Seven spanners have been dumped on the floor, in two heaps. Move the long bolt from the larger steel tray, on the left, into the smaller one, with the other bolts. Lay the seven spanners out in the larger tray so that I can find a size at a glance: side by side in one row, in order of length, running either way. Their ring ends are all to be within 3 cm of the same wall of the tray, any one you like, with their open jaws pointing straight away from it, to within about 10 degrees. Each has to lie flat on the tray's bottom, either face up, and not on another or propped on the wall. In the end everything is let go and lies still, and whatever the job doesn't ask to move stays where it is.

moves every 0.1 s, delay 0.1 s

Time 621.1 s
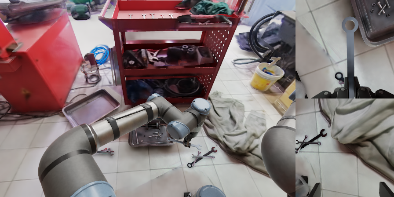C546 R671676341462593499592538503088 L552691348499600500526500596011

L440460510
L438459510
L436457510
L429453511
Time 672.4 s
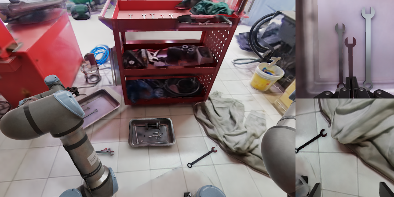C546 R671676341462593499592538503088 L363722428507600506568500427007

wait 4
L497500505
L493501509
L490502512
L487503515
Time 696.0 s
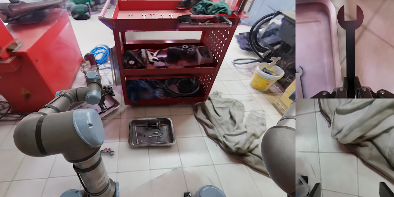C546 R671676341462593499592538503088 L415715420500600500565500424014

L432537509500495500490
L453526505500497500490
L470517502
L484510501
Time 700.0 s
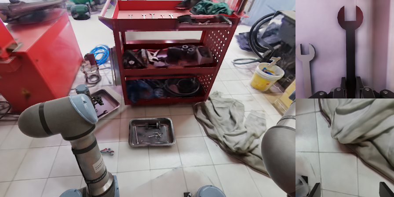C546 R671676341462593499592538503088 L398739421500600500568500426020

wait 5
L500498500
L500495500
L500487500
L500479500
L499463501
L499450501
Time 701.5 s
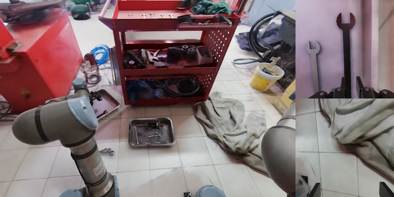C546 R671676341462593499592538503088 L399724419500600499566499425022

L501475490500504500500
L500488494
L500493497
L500496499
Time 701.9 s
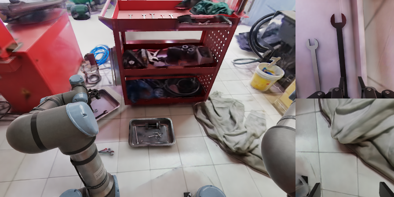C546 R671676341462593499592538503088 L399716416500600499562499422025

L499497500
L499498501
hold
hold
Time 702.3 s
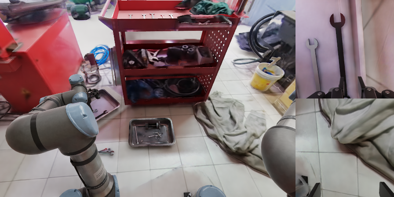C546 R671676341462593499592538503088 L399715416500600499562500422025

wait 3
L500498495
L497490480500503500500
L494479458500507500500
L493469432500511500500
L494463408500515500500
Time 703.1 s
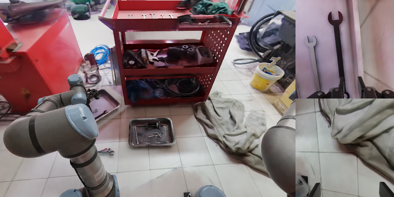C546 R671676341462593499592538503088 L398713412500600500561500420025

L497463389500519500500
L503469376500521500500
L505479402500517500500
L511488401500517500500
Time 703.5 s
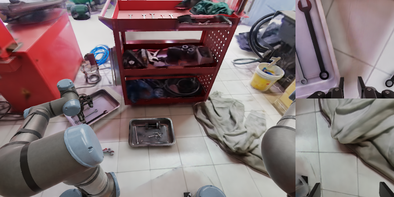C546 R671676341462593499592538503088 L398702384500600500547500412025

L515497405500517500500
L518504407500517500500
L519509417500516499500
L517510436499512499500
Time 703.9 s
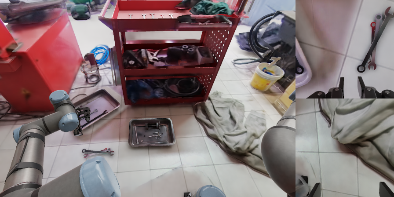C546 R671676341462593499592538503088 L402701362499600500534501406025

L512509458499508499500
L508506475499505500500
L505504487
L503503493
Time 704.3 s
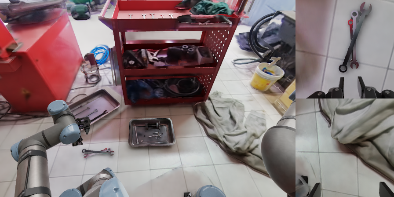C546 R671676341462593499592538503088 L405703353500600500528500404025

L502502496
L501502497
L501501498
hold
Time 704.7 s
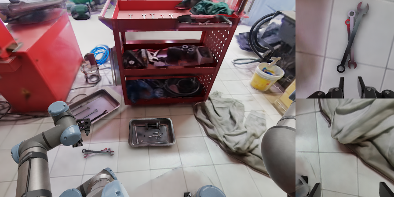C546 R671676341462593499592538503088 L405703352500600500527500404025

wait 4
L502507503500502500500
L508524507500508500500
L517547511501516500500
L529569511501524500500
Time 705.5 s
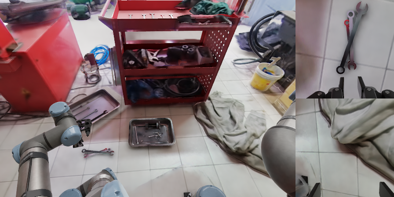C546 R671676341462593499592538503088 L406707352500600500524500403025

L538582507500529500500
L542582501500530499500
L537568497500525500500
L527547496500518500500
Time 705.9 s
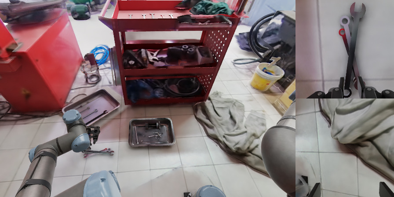C546 R671676341462593499592538503088 L413723355500600500504500400025

L517528496500511500500
L509515498500506500500
L505507499
L502503499
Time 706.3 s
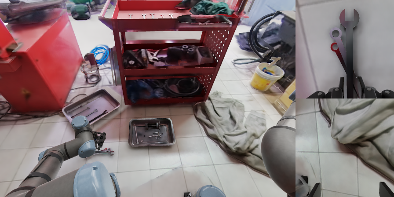C546 R671676341462593499592538503088 L419732354500600500492500400025

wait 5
L502500501
L505501500
L507502500
L508502500
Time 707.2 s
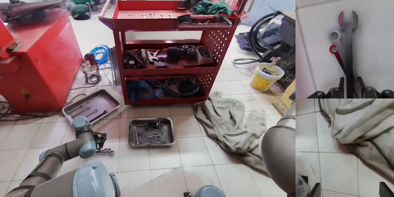C546 R671676341462593499592538503088 L420733354500600500491500400025

L507502500
L506503500
L505503500
L505503500
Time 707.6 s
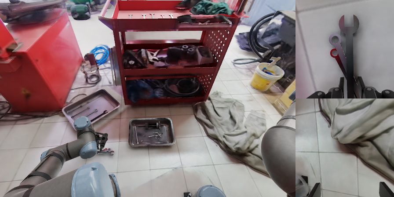C546 R671676341462593499592538503088 L421733354500600500491500400025

L505503500
L503503500
L502504500
L501504499
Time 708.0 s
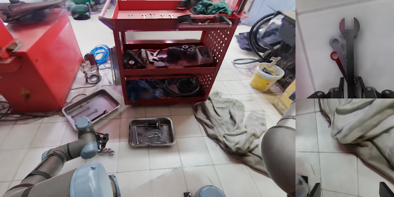C546 R671676341462593499592538503088 L422734354500600500491500400025

L501504499
L501504500
L500504500
L500504500
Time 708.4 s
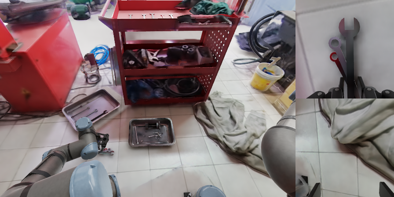C546 R671676341462593499592538503088 L422735354500600500491500400025

L500505500
L500505500
L500504500
L500504500
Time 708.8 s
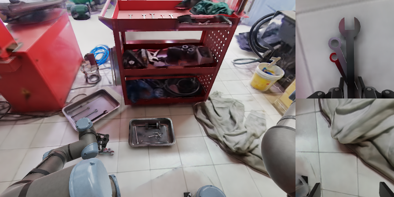C546 R671676341462593499592538503088 L422736354500600500491500400025

L500503500
L500503500
L500502500
hold
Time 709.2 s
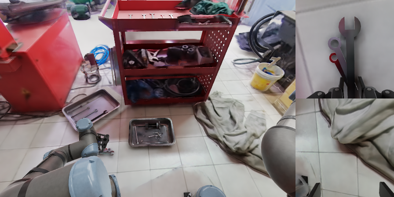C546 R671676341462593499592538503088 L422737354500600500491500400025

hold
hold
hold
L500500500500500500476
L500500500500500500476
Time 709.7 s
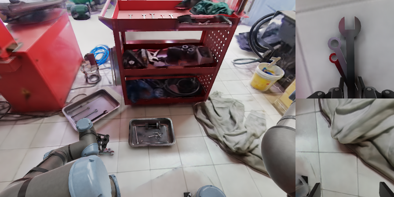C546 R671676341462593499592538503088 L422737354500600500491500400025

L500500500500500500476
hold
L500500500500500500489
L500500500500500500489
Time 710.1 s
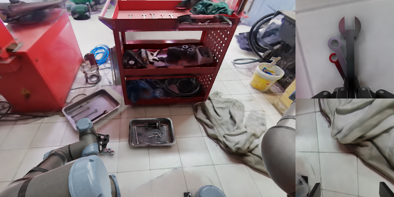C546 R671676341462593499592538503088 L422737354500600500491500400012

L500500500500500500489
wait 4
L500498500
L500495500
L500487500
L500479500
L500464501
L500451501
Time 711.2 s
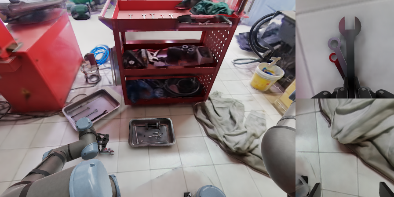C546 R671676341462593499592538503088 L423734353500600499491499400012

L496439510500495500490
L492430520500491500490
L492443518500492500490
L494459515501494500490
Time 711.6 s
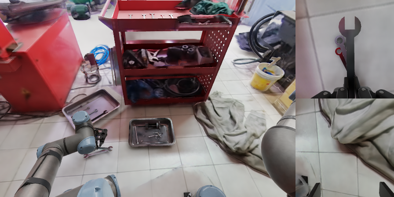C546 R671676341462593499592538503088 L421719356500600499495499400012

L496476509501496500490
L498487505
L499494502
L499496501
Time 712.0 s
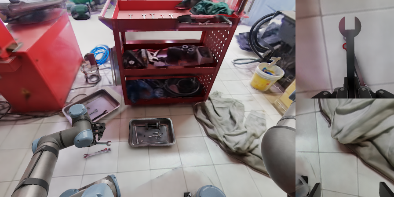C546 R671676341462593499592538503088 L420714358500600500498500400012

L499498501
hold
hold
hold
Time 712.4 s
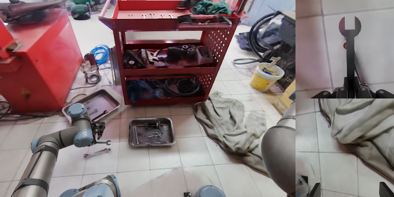C546 R671676341462593499592538503088 L420713358500600500499500400012

hold
L498500505500499500490
L493496519500494500490
L484492541500487500490
L473490567500478500490
L463492592500471500490
L454499613500465499490
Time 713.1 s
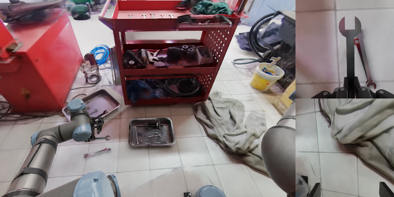C546 R671676341462593499592538503088 L415711369500600500511500401012

L448509626500461499490
L458511600500469499490
L457521602500468500490
L458530600500468500490
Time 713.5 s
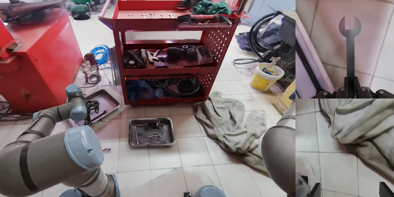C546 R671676341462593499592538503088 L403712396501600500539500408012

L458538599500468500490
L461540590500470500490
L470536570500477500490
L480526546500484500490
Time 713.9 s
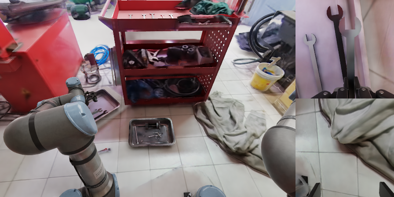C546 R671676341462593499592538503088 L393721418500600501561500421012

L488517527500491500490
L494509514500495500490
L497505506
L499502503
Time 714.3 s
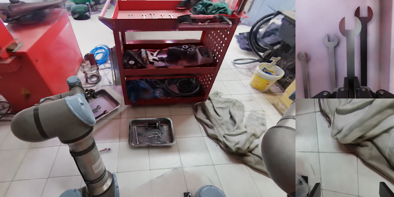C546 R671676341462593499592538503088 L390724425500600501567500426012

hold
hold
hold
hold
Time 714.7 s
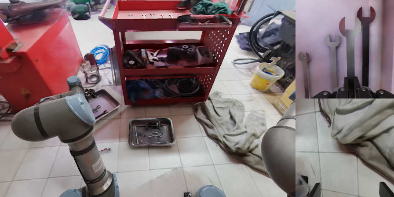C546 R671676341462593499592538503088 L389725425500600501568500427012

hold
L500504499
L500509499
L500513499
L500517499
L500518499
L500519499
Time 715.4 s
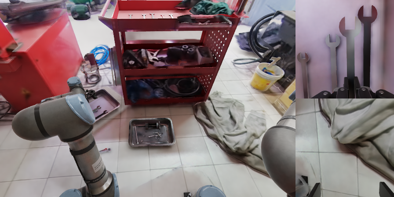C546 R671676341462593499592538503088 L389728425500600501568500427012

L500516499
L500513499
L500514499
L500516499
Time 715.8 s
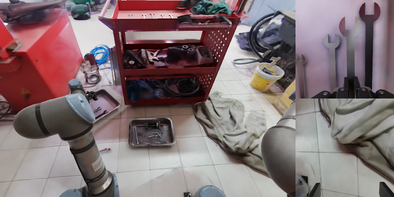C546 R671676341462593499592538503088 L389731425500600501568500427012

L501517498
L501517498
L501515498
L500514499
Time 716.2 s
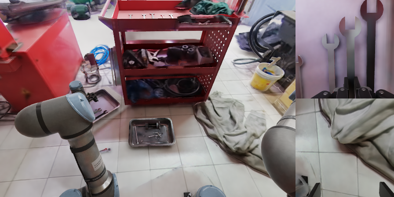C546 R671676341462593499592538503088 L389734425500600501568500427012

L500511499
L500510499
L500508499
L500507499
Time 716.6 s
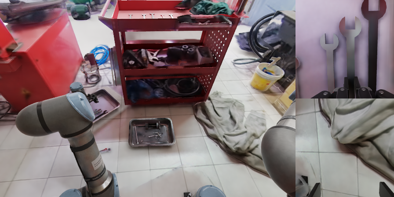C546 R671676341462593499592538503088 L389737425500600501568500427012

L500505499
L501504499
L501503499
L501502498
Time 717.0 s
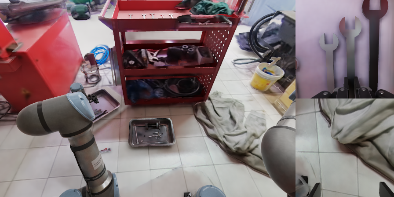C546 R671676341462593499592538503088 L389738425500600501568500427012

L501502498500500499514
L500501498500500499507
L500501499500500499507
L500500499500500500507
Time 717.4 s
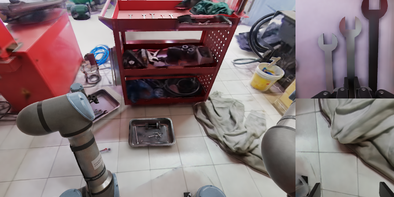C546 R671676341462593499592538503088 L389739425501600501568500427020

hold
hold
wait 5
L500497501
L500495501
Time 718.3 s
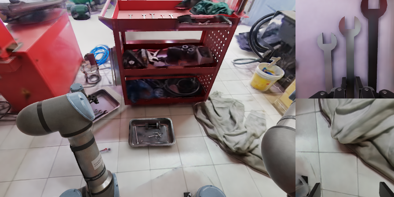C546 R671676341462593499592538503088 L389739425501600501568500427019

L500487501
L500480501
L499465500
L499452500
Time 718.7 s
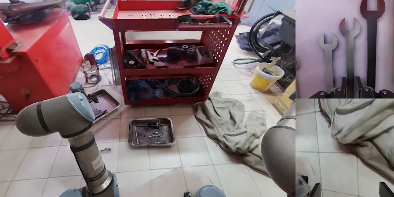C546 R671676341462593499592538503088 L390735425501600501568500427019

L503440490499504500506
L506431480499508501506
L506445481499508501506
L505461485499507500506
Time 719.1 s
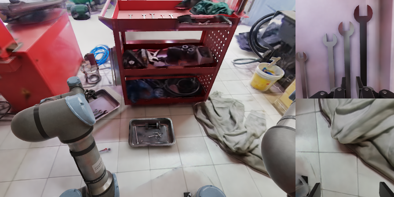C546 R671676341462593499592538503088 L390721422500600500565500424024

L503477491500504500500
L501489495
L500495498
L500498499
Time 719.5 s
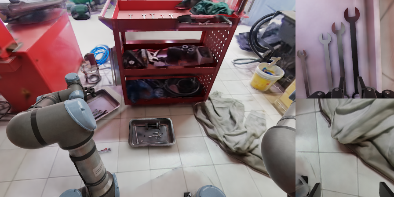C546 R671676341462593499592538503088 L391715420500600500563500422025

hold
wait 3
L501501495499501500500
L504501483499503500500
L508502464500506500500
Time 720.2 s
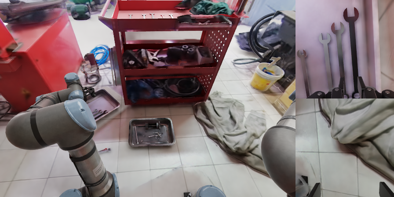C546 R671676341462593499592538503088 L391715419500600500562500422025

L514504441500510500500
L520507419500514500500
L526513400500517500500
L533520386500519500500
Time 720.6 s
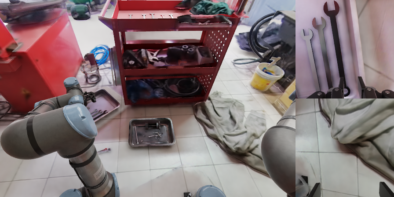C546 R671676341462593499592538503088 L396716404501600500555499416025

L537527378500520501500
L530523405501516501500
L532528406501516501500
L532531409501515500500
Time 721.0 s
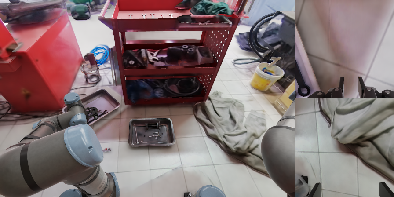C546 R671676341462593499592538503088 L405722378500600500541500409025

L533534411500515500500
L531533419500513500500
L525528437500510500500
L516519459500507500500
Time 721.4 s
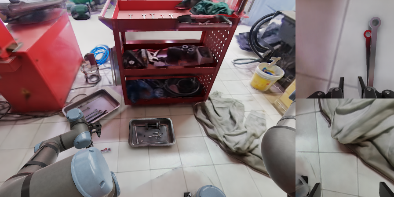C546 R671676341462593499592538503088 L413730358500600500530500405025

L509512476500504500500
L505506488
L502503495
L501501498
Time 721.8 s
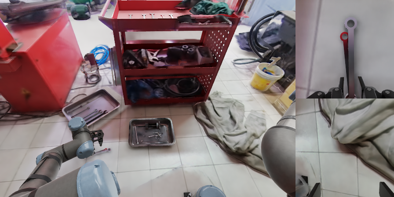C546 R671676341462593499592538503088 L416732352500600500527500404025

hold
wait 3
L502501501
L505503502
L507504502
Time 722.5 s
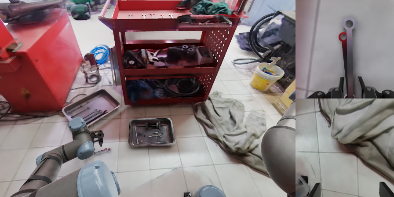C546 R671676341462593499592538503088 L416733352500600500527500404025

L508505502
L507504501
L506504501
L505505500
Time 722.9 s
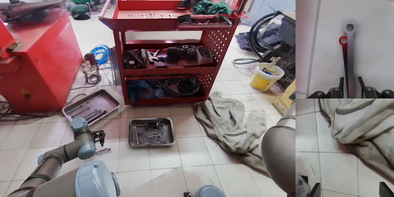C546 R671676341462593499592538503088 L418734353500600500527500404025

L505505500
L505505500
L504504500
L502504500
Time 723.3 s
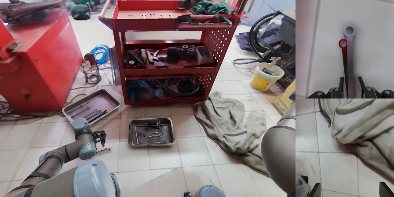C546 R671676341462593499592538503088 L419735353500600500527500404025

L501504500
L501504500
L501504500
L501505500
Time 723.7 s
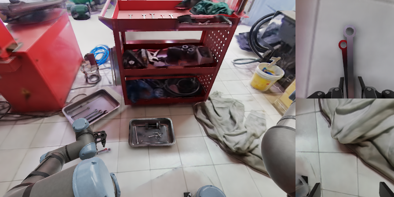C546 R671676341462593499592538503088 L419735353500600500527500404025

L500505500
L500505500
L500504500
L500504500
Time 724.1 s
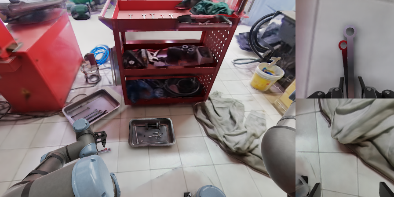C546 R671676341462593499592538503088 L419736353500600500527500404025

L500504499
L500504499
L500504499
L500504500
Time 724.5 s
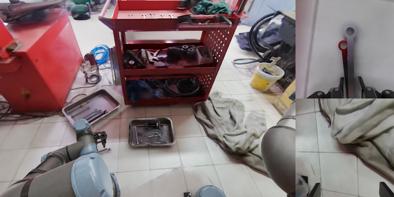C546 R671676341462593499592538503088 L419737353500600500527500404025

L500504500
L500503500
L500503500
hold
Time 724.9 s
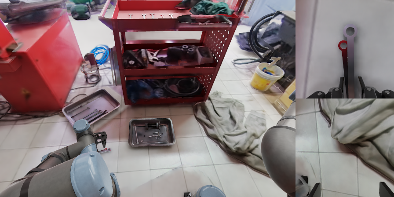C546 R671676341462593499592538503088 L419738353500600500527500404025

hold
hold
hold
hold
